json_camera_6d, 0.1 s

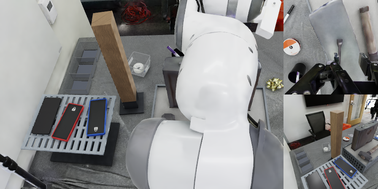R 279 -124 851, 15 58 80, -43 77 -47, 40. Camera 1066, -16 -56 -81
{"arm": {"position": [0.279, -0.124, 0.851], "rotation": [0.889, 0.275, -0.367, -0.432, 0.770, -0.470], "gripper": 0.040}}

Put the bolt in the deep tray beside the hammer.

{"arm": {"position": [0.284, -0.125, 0.873], "rotation": [0.900, 0.252, -0.356, -0.406, 0.783, -0.471], "gripper": 0.040}}
